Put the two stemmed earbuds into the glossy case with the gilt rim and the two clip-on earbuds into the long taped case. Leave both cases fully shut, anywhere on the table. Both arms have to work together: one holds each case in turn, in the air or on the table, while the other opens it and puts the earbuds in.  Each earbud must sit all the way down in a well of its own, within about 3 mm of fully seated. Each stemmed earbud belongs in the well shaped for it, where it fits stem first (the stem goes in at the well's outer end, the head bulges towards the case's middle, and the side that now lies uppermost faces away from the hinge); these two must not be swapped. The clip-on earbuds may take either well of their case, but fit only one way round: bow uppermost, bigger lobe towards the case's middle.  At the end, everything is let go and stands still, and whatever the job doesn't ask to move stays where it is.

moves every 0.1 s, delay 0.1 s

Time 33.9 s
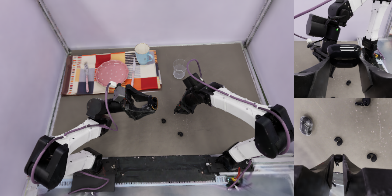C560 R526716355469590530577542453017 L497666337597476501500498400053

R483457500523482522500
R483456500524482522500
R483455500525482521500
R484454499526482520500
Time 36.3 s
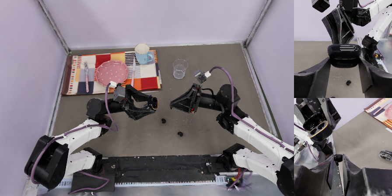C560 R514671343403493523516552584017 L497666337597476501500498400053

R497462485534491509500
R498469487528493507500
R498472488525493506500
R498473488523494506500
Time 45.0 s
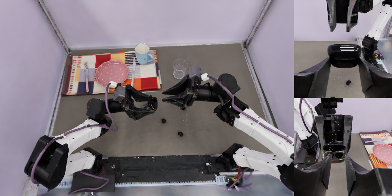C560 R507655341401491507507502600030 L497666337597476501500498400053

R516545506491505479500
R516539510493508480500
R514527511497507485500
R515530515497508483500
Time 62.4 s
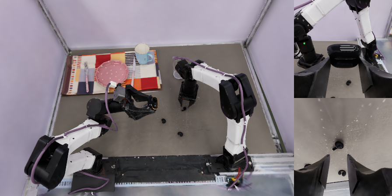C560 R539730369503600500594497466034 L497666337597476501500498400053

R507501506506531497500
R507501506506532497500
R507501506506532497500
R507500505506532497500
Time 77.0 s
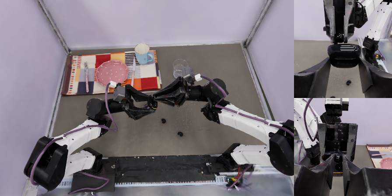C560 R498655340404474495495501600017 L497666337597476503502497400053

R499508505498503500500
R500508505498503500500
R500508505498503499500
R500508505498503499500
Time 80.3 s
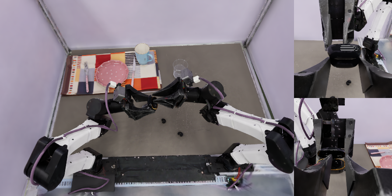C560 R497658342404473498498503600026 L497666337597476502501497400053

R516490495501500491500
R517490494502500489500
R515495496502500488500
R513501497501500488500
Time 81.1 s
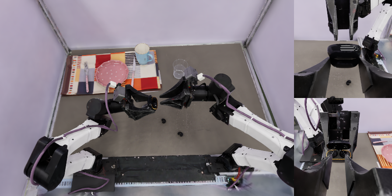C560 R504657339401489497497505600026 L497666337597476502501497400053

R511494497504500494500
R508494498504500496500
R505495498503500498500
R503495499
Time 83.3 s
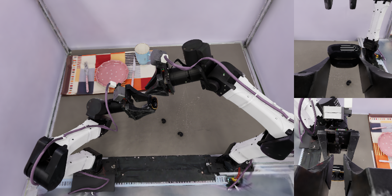C560 R489642339405530496496500600020 L497666337597476502502497400053

R496537500498503478500
R497534499499502483500
R499529499499502489500
R500523499500501493500
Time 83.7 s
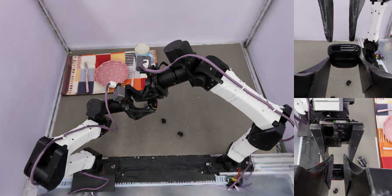C560 R487650339412548497498502600020 L497666337597476502502497400053

R504518499500501496500
R507517499500500497500
R507509499
R508501500
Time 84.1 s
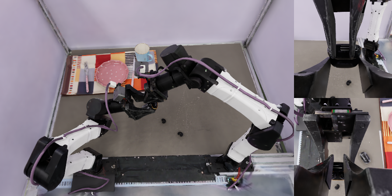C560 R488656339415553496498504600020 L497666337597476502502497400053

R509499499
R510501500
R510503499
R509505499
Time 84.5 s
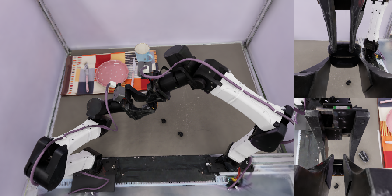C560 R490655339415552498499502600020 L497666337597476502502497400053

R507505498
R504506498
R502505497
R501504496
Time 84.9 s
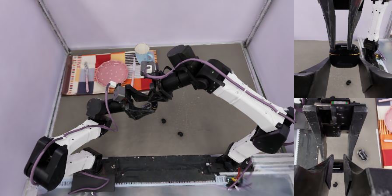C560 R492656339415552499499502600020 L497666337597476502502497400053

R501503496
R501503496
R501502496
R501500497
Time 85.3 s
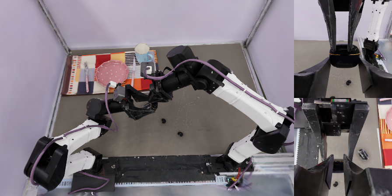C560 R492657339415553498499502600020 L497666337597476502502497400053

R500498498
R500498499
hold
hold
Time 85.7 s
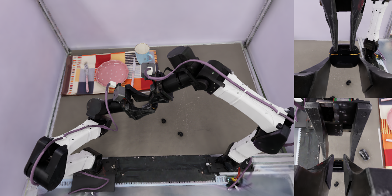C560 R492657338415552497498503600020 L497666337597476502502497400053

hold
R502496500500501504500
R504492501500501508500
R509485502500502513500
R511476504501502518500
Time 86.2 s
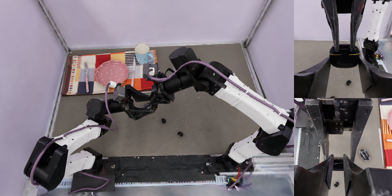C560 R494657338414550497498503600020 L497666337597476502502497400053

R516475515501506516527 L498505501496498501490
R520478524500509512527 L495509502492496501490
R513485522499508507520 L495509502492496501490
R514494525498509502500 L494517503487495503490
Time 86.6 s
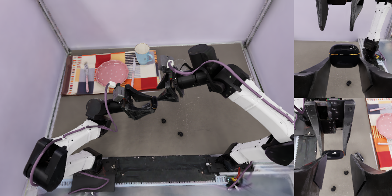C560 R501650343407537505505500600046 L497666337597476504503497400053

R517500527497510498500 L494522506482493504490
R521500531496513497500 L492526507479492505490
R526500537496515495500 L491528508478491506490
R526501538496515493500 L491529510478491506490
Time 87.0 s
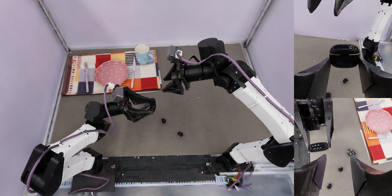C560 R507649351408537515516500599046 L495668336597477511508488401053

R526505540495516492500 L491531510477490507490
R520509531495512492500 L493528509481493506490
R521511531495513491500 L493528508481492507490
R524509534496514491500 L492529508481492507490
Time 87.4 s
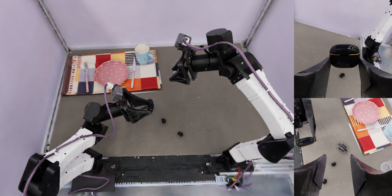C560 R514648361412540525529502596046 L493672338596482521516475405053

R528507541496516490500 L491531507479491508490
R524508534496514492500 L492527505483493507490
R522509531496513492500 L491532506480491509490
R521510528495512492500 L489536507477489510490
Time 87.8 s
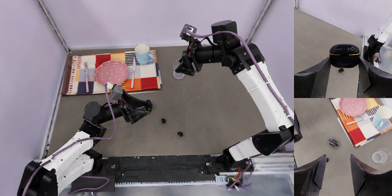C560 R521648371418545535540502592046 L491676339595489529524464410053

R516507523497510493500 L487540508475487513490
R512507518497508494500 L486541508475486514490
R507509509497505495500 L486541508475485516490
R504507507498503496500 L486537507476485516490
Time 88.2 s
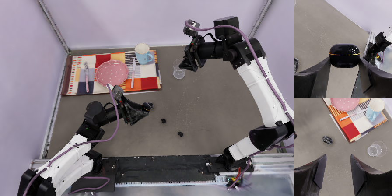C560 R525649376422549540547502588046 L488685341591506542539450423053

R503506507499503496500 L486532506479486517490
R502505508499503497500 L486531504480486518490
R502505507499502497500 L486532503481487519490
R501504504 L486532503482487520490
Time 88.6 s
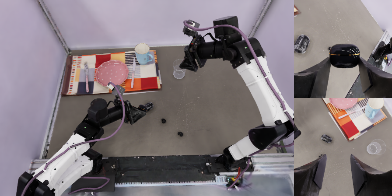C560 R526650377424551541548502588046 L484694344581528552557443441053

R501502502 L485533503483488521490
L485534503483488522490
L484532503485488522490
L484530503486488522490
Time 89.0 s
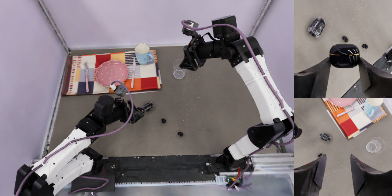C560 R526651377425552541549502587046 L481702345568548555573447457053

L484529503488489523490
L485526503489489523490
L485525503490489524490
L484526503490489524490
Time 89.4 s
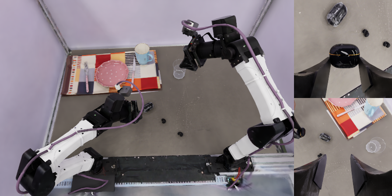C560 R526651377425552541549502587046 L477712347546571553589463473053

L483526503491489525490
L483528503492490525490
L484529502494491523490
L486527502495493520490
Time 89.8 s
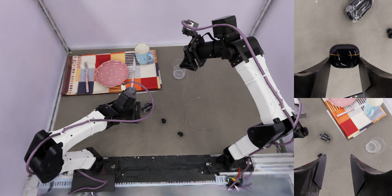C560 R526651377425552541549502587046 L474720348525583550597481482053

L488520501497494515490
L493515502498496509490
L497511501500497505490
L499509501500498502490
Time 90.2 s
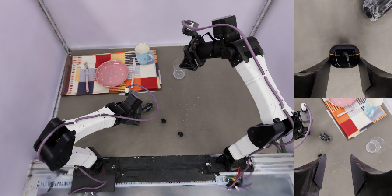C560 R526651377425552541549502587046 L470729349508588547599498488053

L500510500
L500512499
L499514497
L497516496
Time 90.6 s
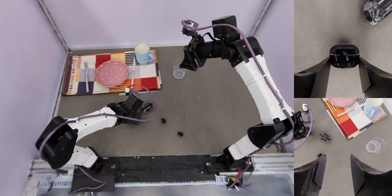C560 R526651377425552541549502587046 L470730350507587548599499488053

L497515496
L498515496
L498513496
L497510495
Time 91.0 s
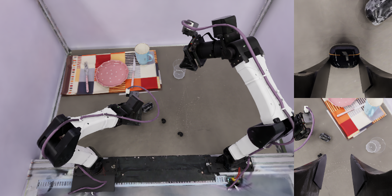C560 R526651377425552541549502587047 L471733350507587548599499489053

L497508495
L497507495
L497507495
L497507495498499502490
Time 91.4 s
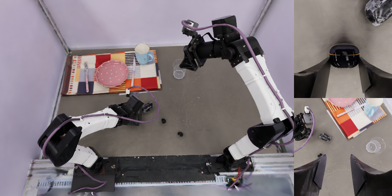C560 R526651377425552541549502587047 L471733350507587548599499489053

L497506495498500502490
L498505496
L498502497
L499501498
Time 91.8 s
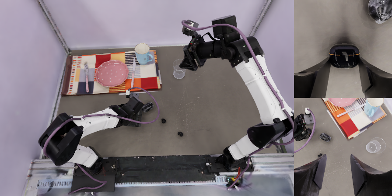C560 R526651377425552541549502587047 L470735349506588547599500489053

hold
hold
L500500500499500500516
L499500500499500500516
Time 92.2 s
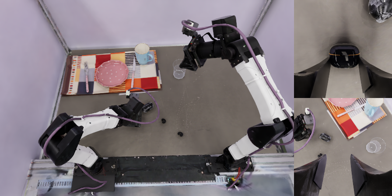C560 R526651377425552541549502587047 L470735349505588547599500489053

L500500500499500500515
hold
hold
hold
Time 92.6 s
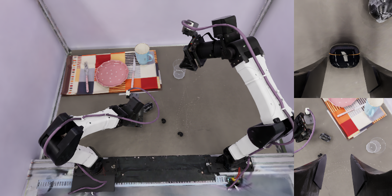C560 R526651377425552541549502587047 L470735349505588547599500489068

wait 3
L501492499
L501484498
L501472497
L503461498
L508458504502492499519
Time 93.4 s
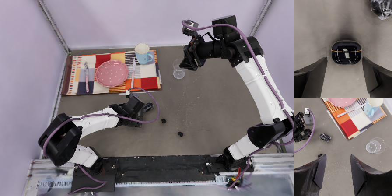C560 R526650377425552541549502587047 L469734348503589545599502489068

L513463509501485500519
L516478514501478503514
L514492517501474505500
L513501519503471506500
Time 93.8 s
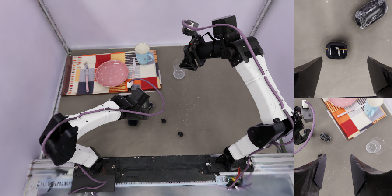C560 R526650377425552541549502587047 L475722351503588547600498497087

L513502521506470505500
L516499525510469504500
L515497525512471504500
L509496519511477504500
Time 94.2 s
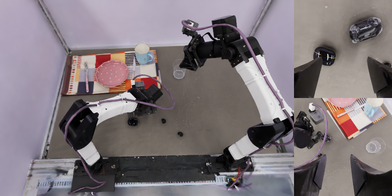C560 R526650377425552541549502587047 L482724358484587546597504525087

L505496516511481504500
L502495514511483504500
L504495515511485504500
L504495513510487503500
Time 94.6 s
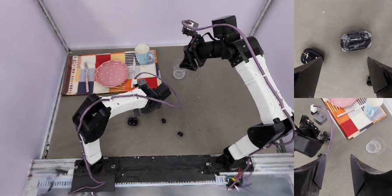C560 R526650377425552541549502587047 L487725363474584549590503543087

L502495510508490503500
L500494509508491503500
L501494509508492504500
L501495509508493504500
